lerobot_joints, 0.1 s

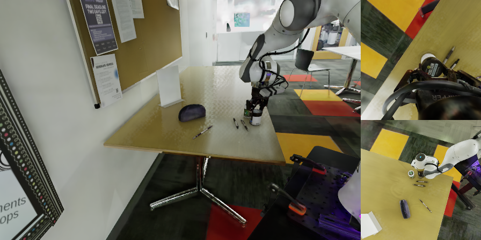R joints -28 50 -13 -93 16 143 -29, 519 -437 63, 0 0 -100, 37 93 0, 67. Camera 82 571 563, 66 -61 -45, -70 -71 -6
{"j1.pos": -28.5, "j2.pos": 49.8, "j3.pos": -13.0, "j4.pos": -93.3, "j5.pos": 16.4, "j6.pos": 142.7, "j7.pos": -29.5, "grip.pos": 74}

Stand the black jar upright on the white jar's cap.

{"j1.pos": -28.3, "j2.pos": 49.8, "j3.pos": -13.0, "j4.pos": -93.4, "j5.pos": 16.5, "j6.pos": 142.7, "j7.pos": -29.5, "grip.pos": 29}
